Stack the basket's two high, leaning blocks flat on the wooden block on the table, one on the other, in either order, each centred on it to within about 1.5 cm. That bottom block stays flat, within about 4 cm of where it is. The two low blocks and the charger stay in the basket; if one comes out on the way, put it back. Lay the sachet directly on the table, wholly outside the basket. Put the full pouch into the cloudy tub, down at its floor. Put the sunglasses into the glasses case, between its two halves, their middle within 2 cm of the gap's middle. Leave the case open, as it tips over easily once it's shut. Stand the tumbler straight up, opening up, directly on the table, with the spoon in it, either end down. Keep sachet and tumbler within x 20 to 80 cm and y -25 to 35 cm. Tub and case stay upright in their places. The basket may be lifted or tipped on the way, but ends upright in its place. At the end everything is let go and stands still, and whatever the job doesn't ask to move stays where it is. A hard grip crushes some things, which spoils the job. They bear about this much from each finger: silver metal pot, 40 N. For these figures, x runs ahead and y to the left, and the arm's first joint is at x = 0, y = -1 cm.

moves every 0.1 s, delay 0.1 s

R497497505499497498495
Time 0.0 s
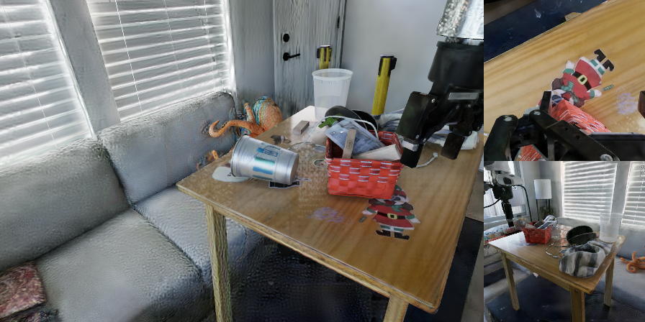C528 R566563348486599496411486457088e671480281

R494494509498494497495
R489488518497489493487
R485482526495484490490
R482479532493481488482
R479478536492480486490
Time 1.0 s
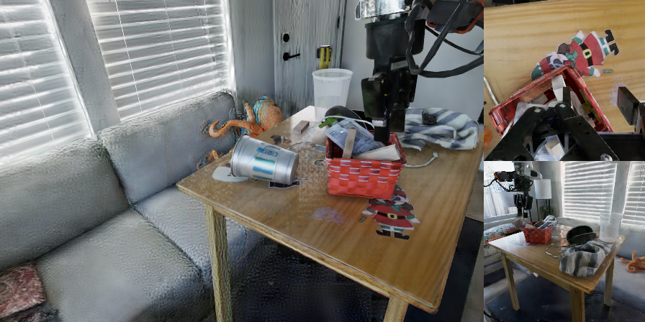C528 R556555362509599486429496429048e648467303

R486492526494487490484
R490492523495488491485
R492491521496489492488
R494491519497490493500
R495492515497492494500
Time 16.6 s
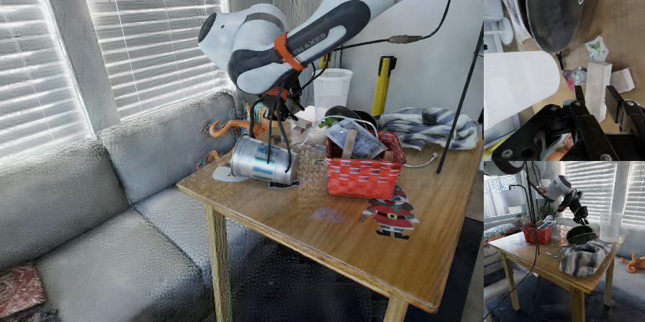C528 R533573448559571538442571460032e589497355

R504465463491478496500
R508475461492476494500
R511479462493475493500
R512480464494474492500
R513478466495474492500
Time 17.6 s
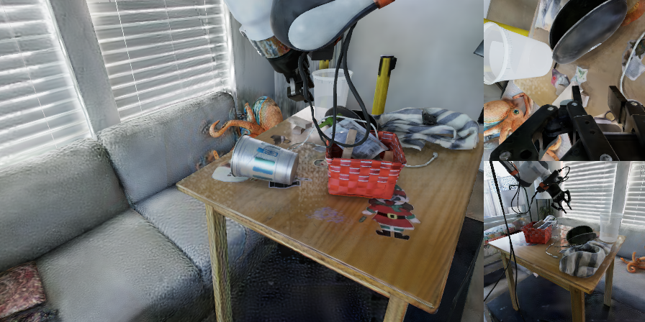C528 R536552420543574552488562422034e611473334

R510485469495473492500
R509488469495473493494
R509491468494473493494
R508494466494474493495
R508496465493474494500
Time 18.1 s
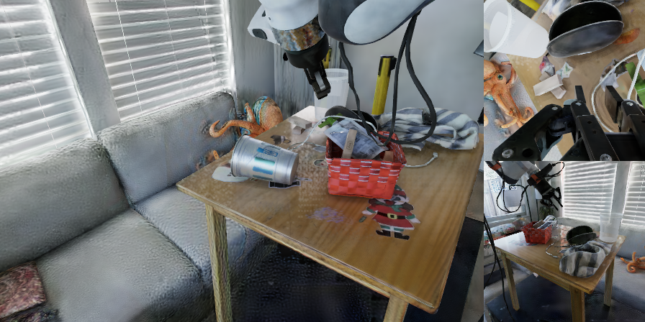C528 R539548408532574559522555419028e624468322

R507498464493474494500
R507499464493474494500
R506502464493474494500
R506504464492474494500
R505506464492475494500
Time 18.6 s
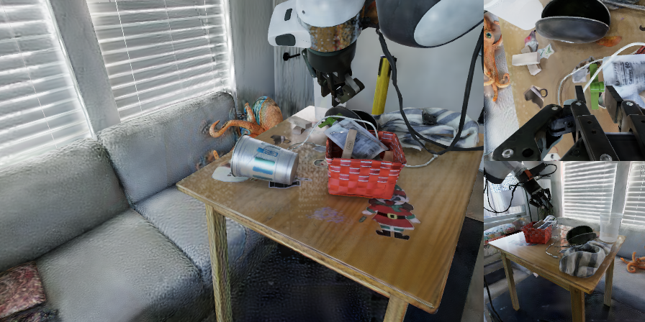C528 R542548394520577561553544427028e636466313

R505506465492475494500
R505506465492474495500
R504506468492476496500
R503503476494482497500
R501501480495484498500
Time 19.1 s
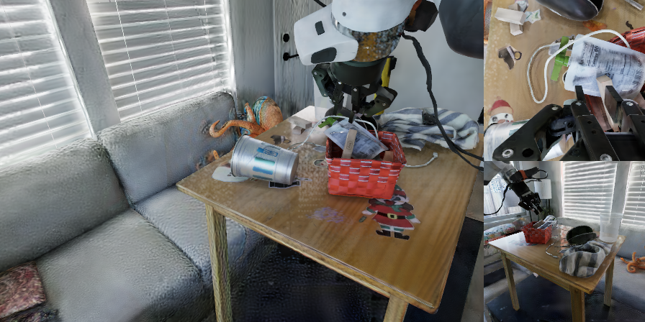C528 R545552381510581558577531444028e647467306

R499501483495486499500
R497501485495487499500
R497500487495489500500
R496499489496491500500
R496498491496492500500
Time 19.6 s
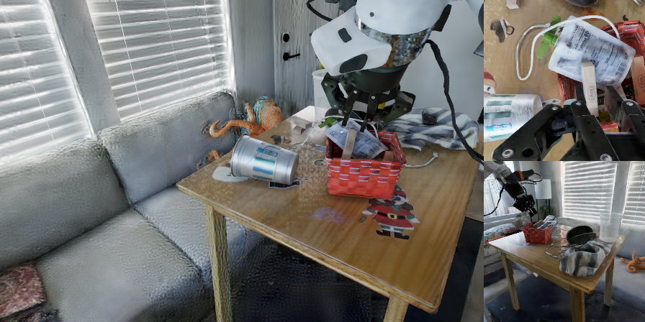C528 R546554374505583556587524456028e654468304

R495498491496493501500
R495498491496493501500
R495498491496493501500
R494497493497494501500
R494497496497496502500
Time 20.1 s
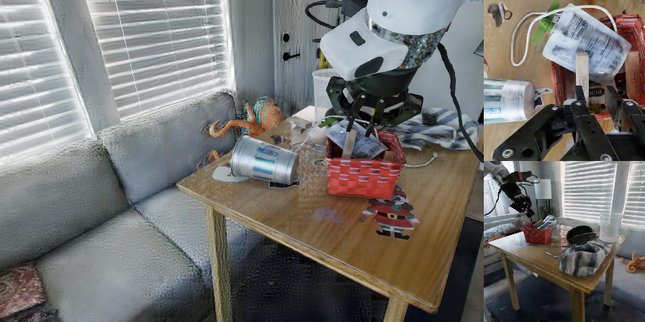C528 R547555371503584554591521463028e657468304

R493496498498498502500
R493496500498499503500
R492496500498499503500
R492495500498499503500
R494496500
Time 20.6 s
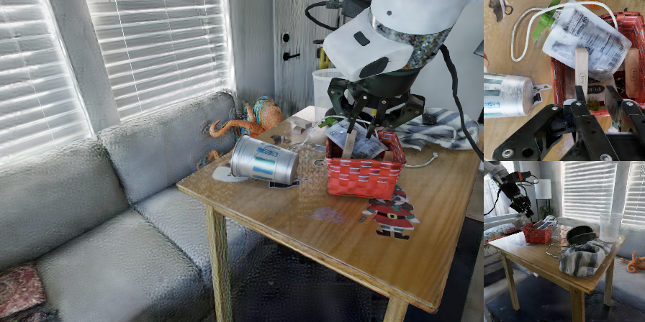C528 R547555370502585553591521465028e658469304

R495496500
R496497500
R497498500
R498499501
hold
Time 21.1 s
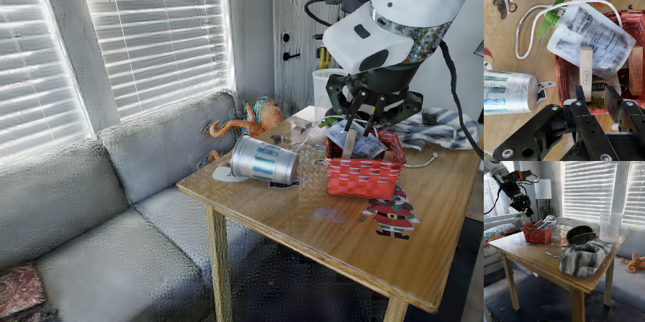C528 R546554370499585552591522465028e658469305

hold
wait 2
R499511503501500497500
R498520506502499496500
R498519506502499496500
R498520509503499497500
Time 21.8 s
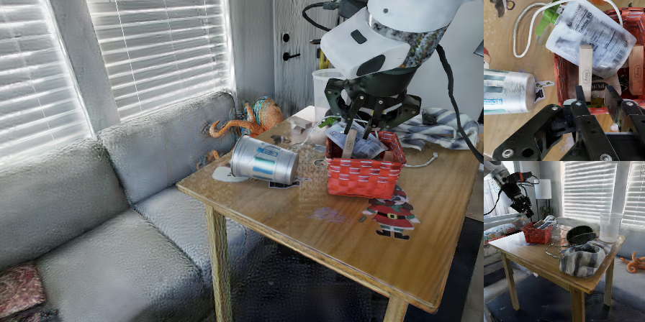C528 R546557370501586552592520465028e657468305

R499519512504500498500
R500514512504500499500
R501513512504501500500
R501512512504501500500
R502512512504501501500
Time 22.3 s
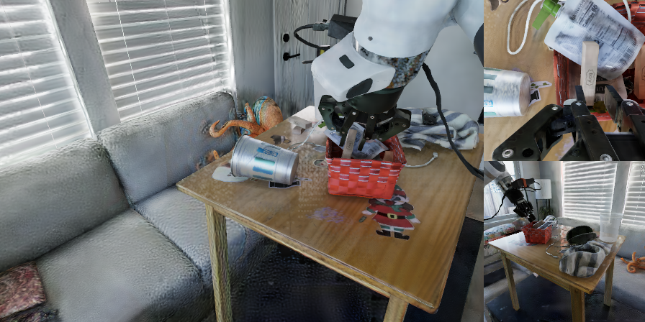C528 R545563372503586551593517467028e652467307

R502510510504501501500
R502509509504501501500
R502509509504501502500
R503509510504502502500
R503510510504502502500
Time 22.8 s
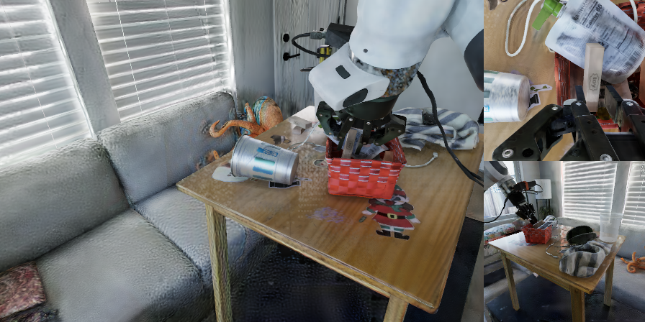C528 R545565374503585552593516467028e650467308

R503509509503502501500
R503507508503501501500
R502505507503501501500
R502503506503501502500
R502502505504501502500
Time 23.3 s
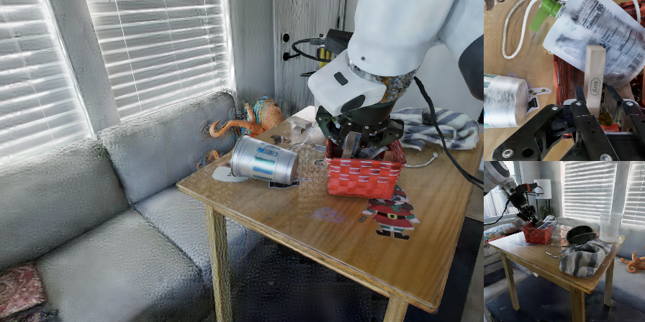C528 R545568375504586552593516467028e648466308

R502502505504501502500
R503502505504501501500
R503502503
R502501502
hold
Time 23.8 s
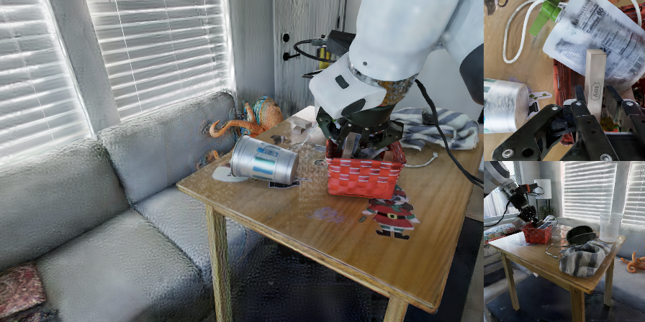C528 R545568376503584554592518466028e648466308

hold
R500498499
hold
hold
hold
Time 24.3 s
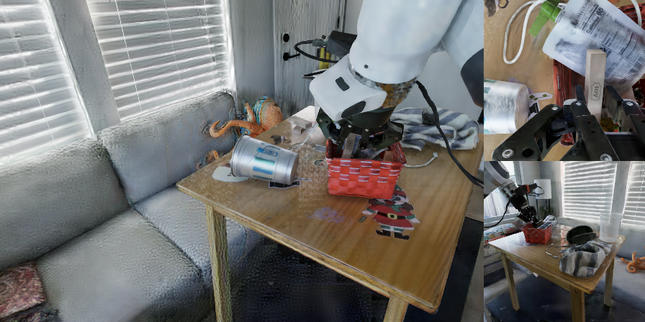C528 R545568376503584555592518466028e648466308

hold
hold
hold
hold
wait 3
R501501499499500500472
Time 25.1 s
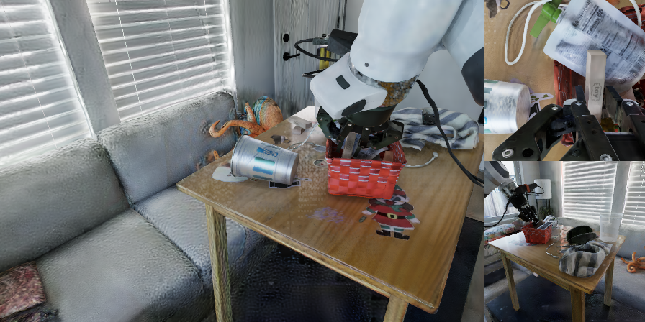C528 R545568376503584555592519466028e649466308

R501501499499500500472
R501501499499500500475
R501501499499500500484
R501500500499500500486
R501500500499500500486
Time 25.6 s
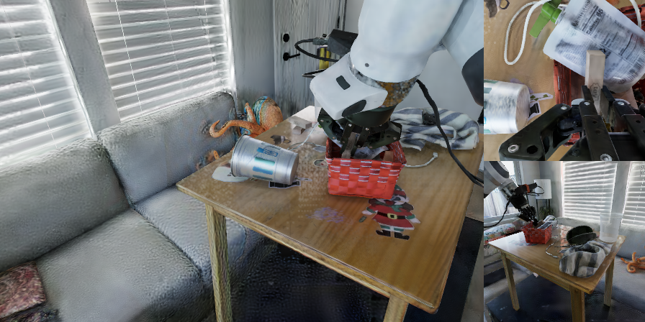C528 R545568376503584555592519466014e649466308

R501500500499500500486
hold
R500501499
R500501499
hold
R500491500
R500481500
R500464501
R499450501
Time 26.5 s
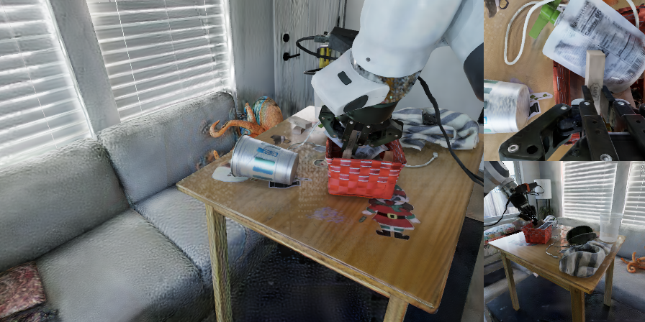C528 R546566376502584554592519466014e650467307

R496446515502505504490
R494448529503510508490
R493462540504513511490
R492476547504516512490
R491487542504514510490
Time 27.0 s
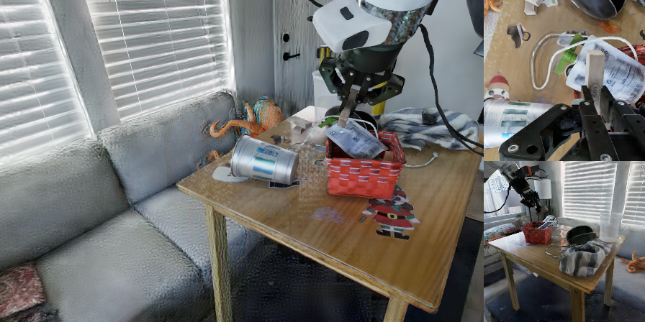C528 R545549384499583556587527460015e654468305

R487492544505514511490
R484494547505515512490
R484495543505514511490
R483498547505514512490
R482499550506515513490
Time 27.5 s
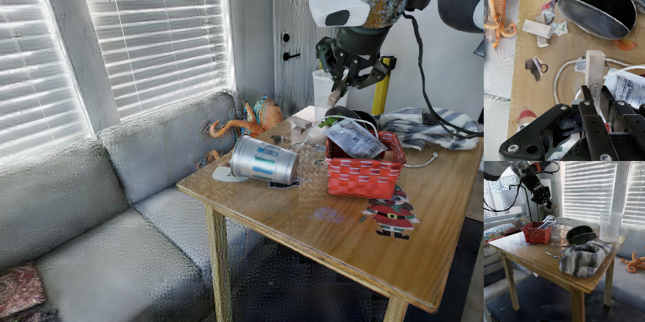C528 R545545398498582558574540447014e650467307

R483501544506513511490
R483505546506514512490
R482507548506515512490
R482508544505513511490
R482512547505513512490
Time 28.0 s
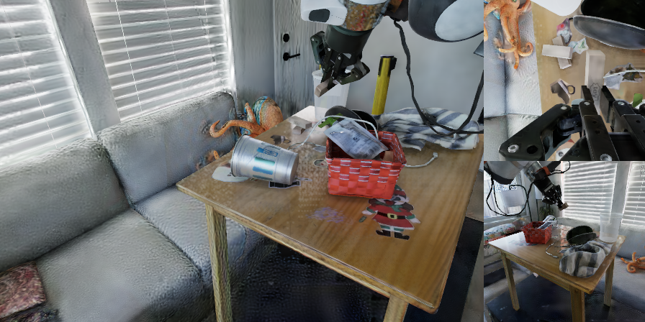C528 R543545413496578562558553437014e643466311

R481515549505514513490
R482515545505513512490
R482519546505513512490
R481522547505513512490
R482523545505512512490
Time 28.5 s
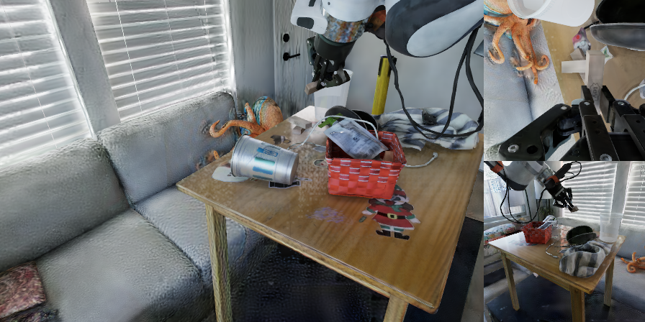C528 R541549428496575566538562432014e635466319

R481526546505512512490
R481527547505513513490
R481526546505512512490
R481529543504511511490
R481529538504509510490
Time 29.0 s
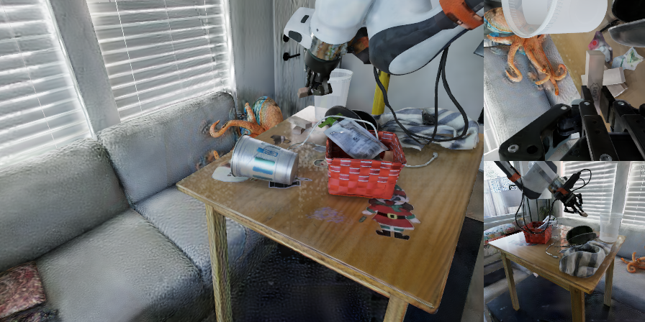C528 R539557442497571570518569430014e627468329

R481528533504508509490
R482525528503506508490
R483519520503504506490
R485517514503502504490
R487516510502501503490
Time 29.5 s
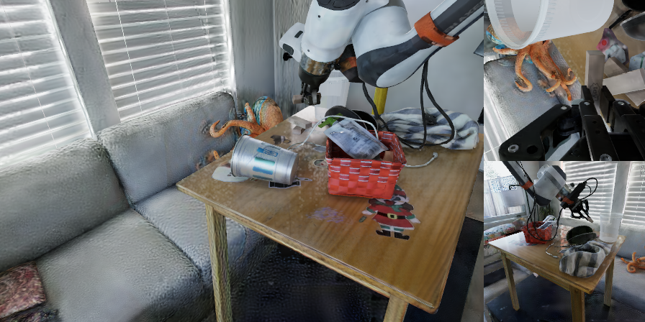C528 R537564451498570572505572430015e621471338

R487516507502500502490
R488517506
R488517506
R489517505
R489517505
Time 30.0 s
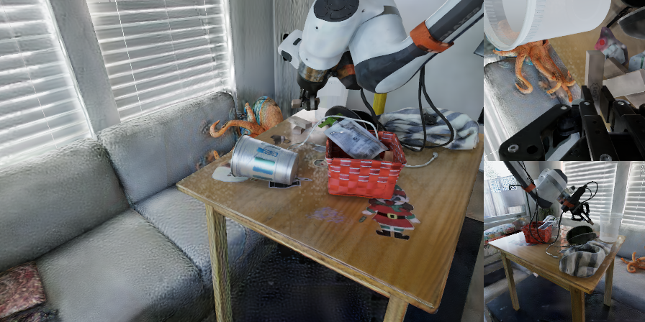C528 R537568452498569572504572431015e619472340

R488514505
R488511505
R488508504
R488507504
R489507504
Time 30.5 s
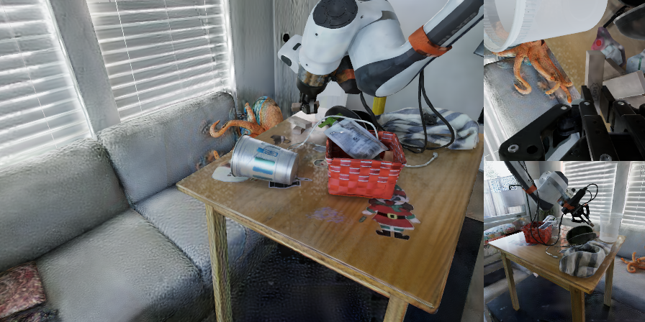C528 R537570453498569572504572431015e618473341

R490507503
R493506502
R495503501
R498500500
R500498500
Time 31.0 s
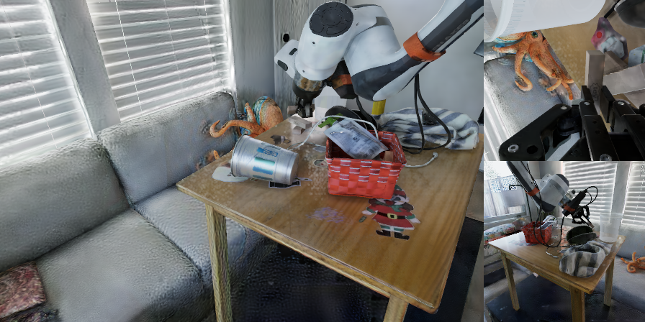C528 R534572453497568573503573432015e616474343

R501498500
R502498499
R502499499
R502499499
R502499498
R502499498
R501499498
R502499498
R502506498
R502512497
R501512497
R500515498
